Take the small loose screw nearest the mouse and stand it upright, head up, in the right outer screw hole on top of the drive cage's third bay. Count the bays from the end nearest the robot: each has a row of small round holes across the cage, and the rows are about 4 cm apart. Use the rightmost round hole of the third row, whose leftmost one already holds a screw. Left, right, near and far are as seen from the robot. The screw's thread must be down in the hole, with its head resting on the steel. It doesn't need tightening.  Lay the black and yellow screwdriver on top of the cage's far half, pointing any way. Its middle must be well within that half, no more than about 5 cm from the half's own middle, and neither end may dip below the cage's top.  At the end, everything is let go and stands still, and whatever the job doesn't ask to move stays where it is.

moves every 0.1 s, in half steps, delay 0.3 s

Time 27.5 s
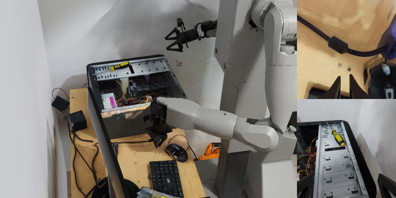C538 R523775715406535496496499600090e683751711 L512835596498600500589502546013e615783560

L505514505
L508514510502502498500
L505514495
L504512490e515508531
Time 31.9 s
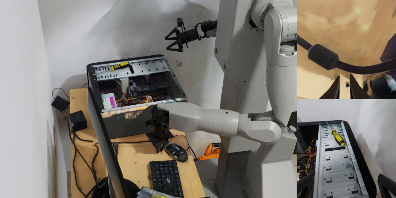C538 R523775715406535496496499600090e683751711 L513842595499600501590500544014e620787575

L489446502500502502500
L492464509
L491484503
L492494497
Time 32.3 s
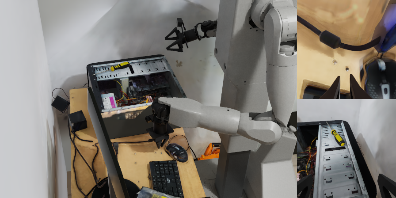C538 R523775715406535496496499600090e683751711 L514834595500600500589500545014e620787575

L496496497
L496496497
L496498497e501502508
Le500502510
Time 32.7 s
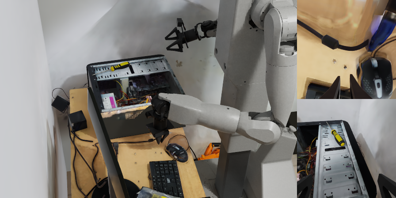C538 R523775715406535496496499600090e683751711 L514830597500600501590500544014e619787575

hold
hold
hold
hold
L503520505500506500500
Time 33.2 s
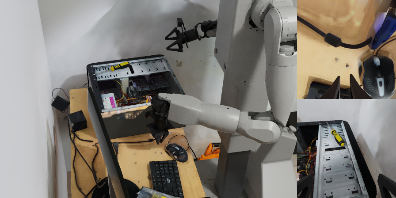C538 R523775715406535496496499600090e683751711 L513830596500600500590500543014e619787576

L505534507500512500500
L509532508500510498500
L513530506500508498500
L507528505500508500500
L508526503500508498500
L510524504500506498500
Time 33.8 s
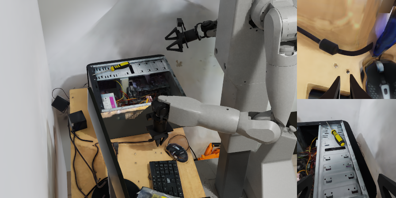C538 R523775715406535496496499600090e683751711 L513834596499600500593501538014e620787576

L506516503
L507514497
L507514495
L508514491
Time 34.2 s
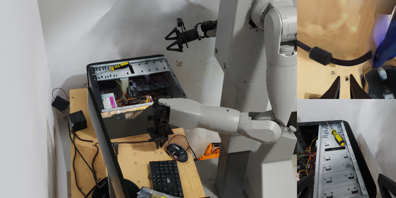C538 R523775715406535496496499600090e683751711 L513838597498600500594502534014e620787577

L508514489500502498500
L506510491
L503506494e500498488
L503504496e498498487
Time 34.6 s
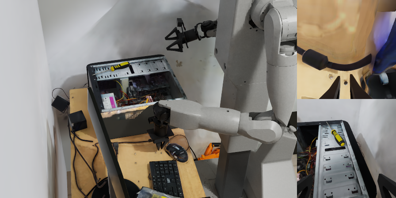C538 R523775715406535496496499600090e683751711 L514840597498600500594501533014e621787577

L503502494
L501502496
hold
hold
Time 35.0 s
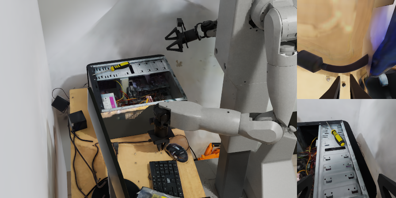C538 R523775715406535496496499600090e683751711 L515841597499600501595501532014e621787576

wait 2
L501500496
L501500494
L501502494
L501502494
L503502496
L503502496e500498488
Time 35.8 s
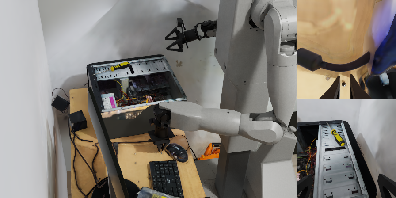C538 R523775715406535496496499600090e683751711 L515842596499600501595501532014e621787575

L503502496e500498488
L501500494
hold
hold
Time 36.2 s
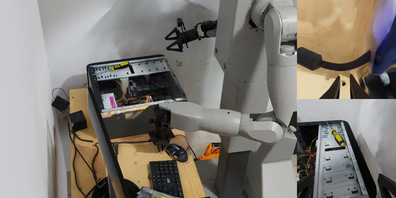C538 R523775715406535496496499600090e683751711 L515842596499600501595500532014e622787574

hold
L500502498
L503504496
L503504496
L505506497
L503506494
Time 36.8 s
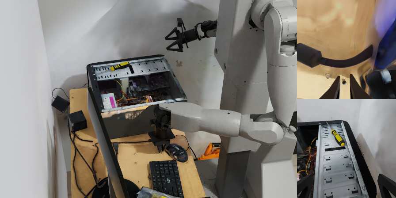C538 R523775715406535496496499600090e683751711 L515842595499600500595501532014e622787573

L503506494
L503506492e501496482
L505506493e501496480
L506508491
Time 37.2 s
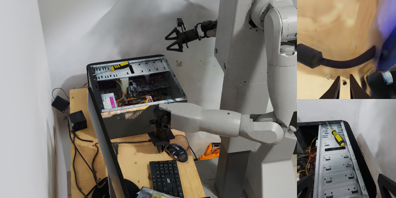C538 R523775715406535496496499600090e683751711 L515842595499600501595501532014e622787573

L500500500
L500500500
hold
hold
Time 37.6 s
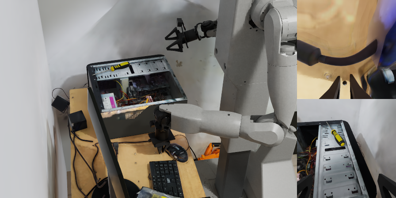C538 R523775715406535496496499600090e683751711 L515843594499600501595501532014e622786571

hold
L500502500502500500495
L500502500502500500495
L502502500500500500495
L500502498500500500495
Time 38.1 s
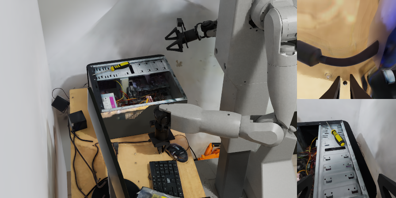C538 R523775715406535496496499600090e683751711 L515843594499600501595501532013e621786571

L500500498500500502495
hold
hold
hold
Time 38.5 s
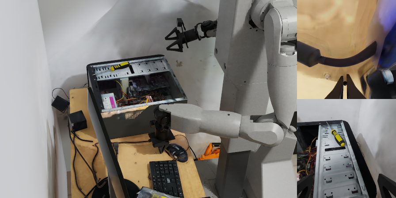C538 R523775715406535496496499600090e683751711 L515843594499600501595500532005e621786571

L502500500500500498509
hold
hold
hold
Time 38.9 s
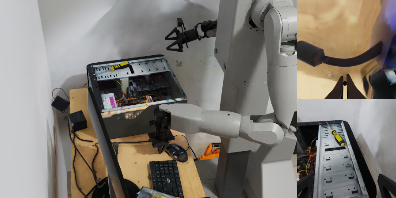C538 R523775715406535496496499600090e683751711 L515843594498600501595502532005e621786571

hold
L501466494
L504432489
L498410486506508503500
L494404487513516506500
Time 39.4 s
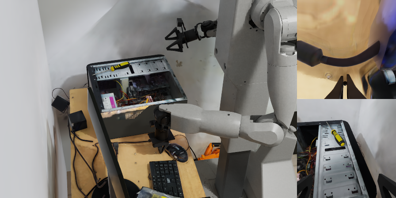C538 R523775715406535496496499600090e683751711 L515842594500600501595500532005e621786570

L493416493519524505500e486478427
L494428497522528504500e480474417
L493434491520530503500
L490436486520528503500
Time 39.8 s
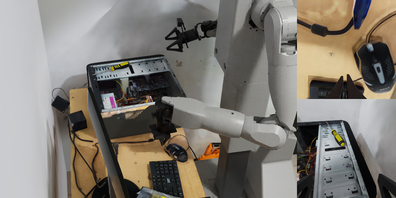C538 R523775715406535496496499600090e683751711 L516826593499600509597499525005e621785564

L492436501524528504500e475472435
L493436517526528504500e470466428
L491434519526526504500e468468438
L479434515526520504500
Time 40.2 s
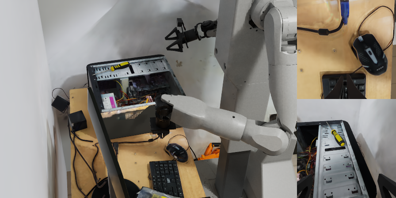C538 R523775715406535496496499600090e683751711 L516814592501597525600497505005e618780551

L476448545524510504500
L479464572524500502500e470496499
L484474582524498500500e471492493
L486480569519496497500
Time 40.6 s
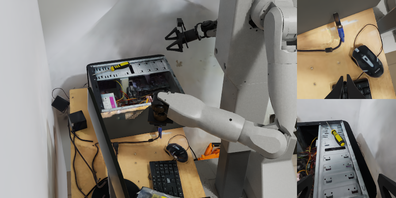C538 R523775715406535496496499600090e683751711 L514802596505591542599500489005e613776542

L470478554514490500500
L473480572518490501500e475504514
L488486559514494500500e479492492
L492488547513496498500
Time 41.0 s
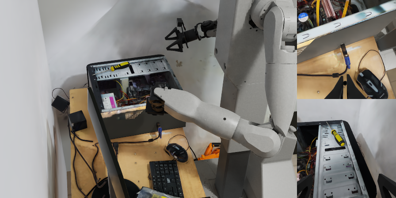C538 R523775715406535496496499600090e683751711 L512797610504584555600501491005e609776543

L477488541512490500500
L478484567516490499500e482512531
L491488561514496498500e485506518
L491490553510498500500
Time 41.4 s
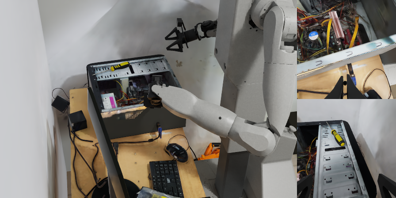C538 R523775715406535496496499600090e683751711 L509795621501578563600502496005e605777546

L479488553510492502500
L479488574512492500500
L491488561510496500500
L494492560508498499500
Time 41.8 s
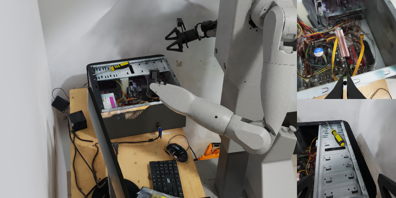C538 R523775715406535496496499600090e683751711 L506793632499572570600501501005e603779551

L489496563508494501500
L483498574508492501500
L494496558508498499500
L498494560508498499500
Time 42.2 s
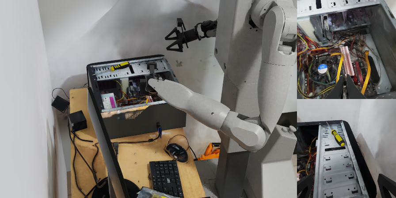C538 R523775715406535496496499600090e683751711 L504791644495567574600502505005e601782560

L491498565506494499500
L487502575506494499500e487508551
L498498559506498499500e490506535
L496492558506498501500
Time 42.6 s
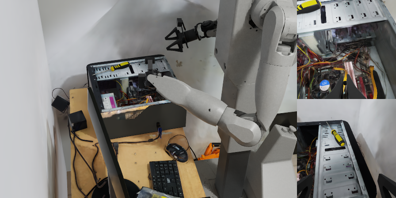C538 R523775715406535496496499600090e683751711 L501790655492563577600502509005e600784568

L485494560506494501500
L485496575506494501500
L496494560
L496492560506498499500
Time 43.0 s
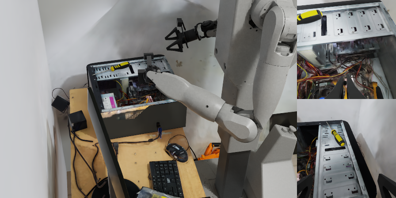C538 R523775715406535496496499600090e683751711 L500791666489561579599502512005e599785576

L487496563506496501500
L485500575506494501500
L496494558
L498490560506498499500
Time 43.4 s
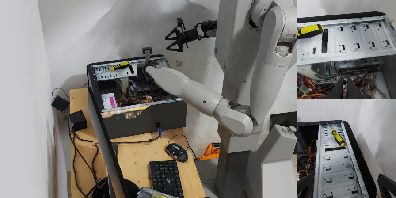C538 R523775715406535496496499600090e683751711 L498790677487558580599502515005e598786585

L490494567506496501500
L487500575506494501500
L498498557506498499500
L502498559506498499500
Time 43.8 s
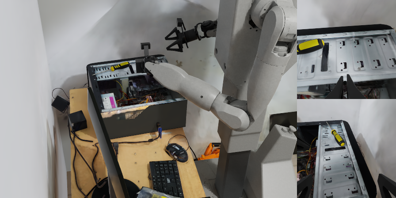C538 R523775715406535496496499600090e683751711 L495789689484555582598502518005e596785594

L497506564506496501500e491494529
L497510564504496499500e488494524
L505506543
L499504528
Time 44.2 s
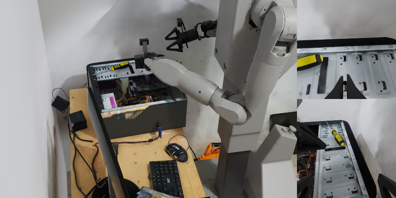C538 R523775715406535496496499600090e683751711 L493790700480552583597502522005e596785602

L500510524
L506516523e495500493
L510518522e492500486
L509512516
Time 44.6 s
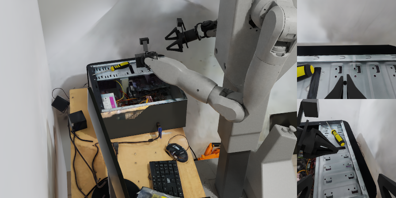C538 R523775715406535496496499600090e683751711 L494793707480552583597500523005e595784605

L497512506
L497508504
L501508508e490500486
L502508511e489500484
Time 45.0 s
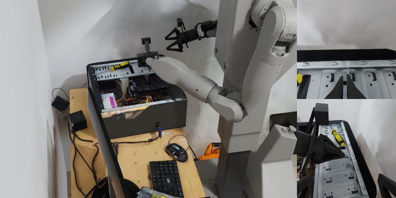C538 R523775715406535496496499600090e683751711 L496795712481551584597500522005e594784605

L505512507
L500510502
L500504502
hold
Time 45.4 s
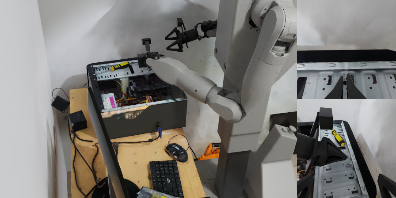C538 R523775715406535496496499600090e683751711 L497797714481551584597500522005e593784604

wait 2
L499504506
L498510510
L500512512
L500512512
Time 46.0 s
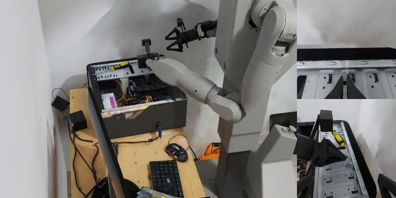C538 R523775715406535496496499600090e683751711 L497798714480551584597500523005e593784604

L502504513e488498490
L502504513e484498487
L498506510
L492508501
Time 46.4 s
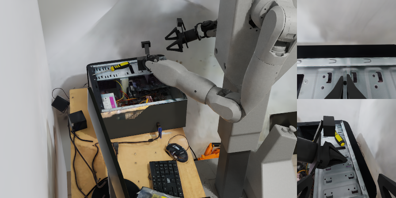C538 R523775715406535496496499600090e683751711 L496801715480551583597500523005e593784604

L496504499
Le495500491
hold
hold
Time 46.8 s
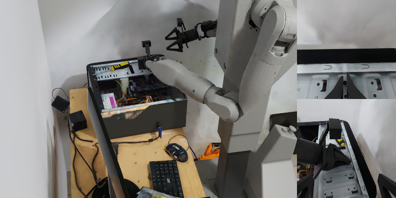C538 R523775715406535496496499600090e683751711 L497802717481551584597500522005e591784603

hold
hold
hold
L502504500
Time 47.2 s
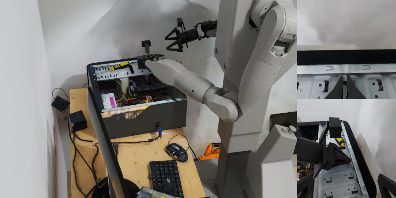C538 R523775715406535496496499600090e683751711 L496802717480551584597500523005e590783603

L506508503
L505506505
L504504503
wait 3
L504504503
L506504503
L506504503
L506504501
L504502501
L504502501
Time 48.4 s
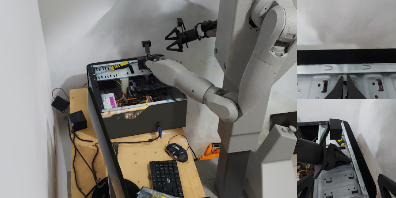C538 R523775715406535496496499600090e683751711 L496802717480551584597501523005e591783603

L504502501
L504502501
L504502501
hold
hold
hold
hold
hold
L500502498
hold
hold
hold
hold
hold
L499502496
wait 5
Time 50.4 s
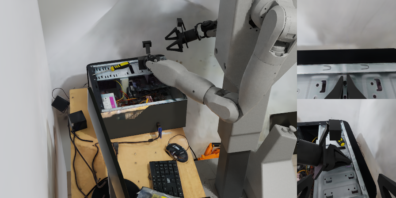C538 R523775715406535496496499600090e683751711 L497802717480550584597501522005e591784603

L498500500502500500514
L500500500502500500513
L500500502500500500508
hold
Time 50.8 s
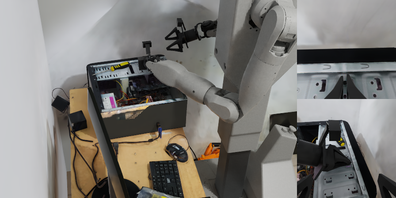C538 R523775715406535496496499600090e683751711 L497803717480550584598501522008e591784602

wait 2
L499484494
L502468488
L506444466
L507424448
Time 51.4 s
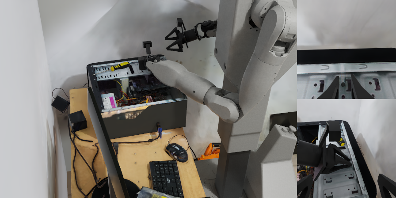C538 R523775715406535496496499600090e683751711 L498803718481550584598500522017e591784602

L507418438
L509420437
L508450463e495498459
L502474486e494498477
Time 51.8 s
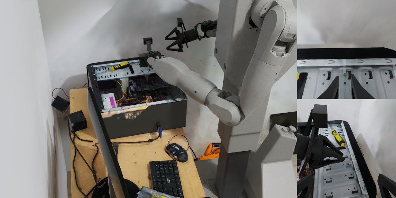C538 R523775715406535496496499600090e683751711 L498793710480552583597500523017e592784597

L500492500
L503494505
L505494505
L505492505
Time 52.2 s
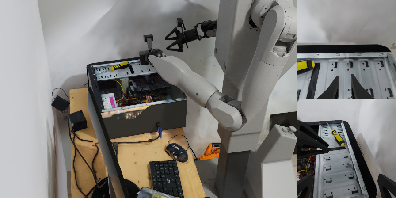C538 R523775715406535496496499600090e683751711 L499786702480551583597500523017e591784590

L503494505
L502496502
hold
hold
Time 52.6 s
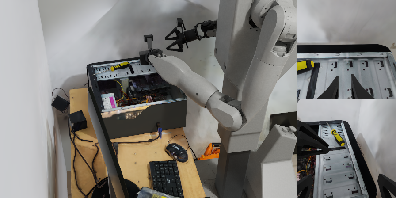C538 R523775715406535496496499600090e683751711 L499786702480552583597501523017e591784590

hold
hold
hold
hold
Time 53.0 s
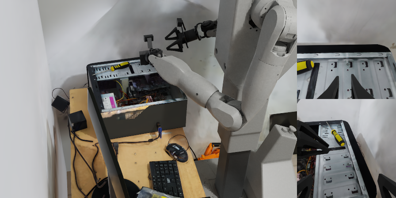C538 R523775715406535496496499600090e683751711 L499786703480551583597500523017e591784590

hold
hold
hold
hold
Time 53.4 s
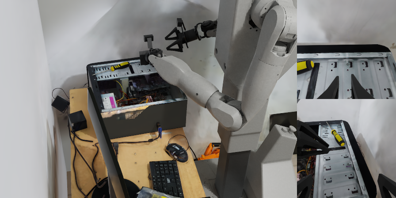C538 R523775715406535496496499600090e683751711 L499786703480551583597500523017e591784590

done
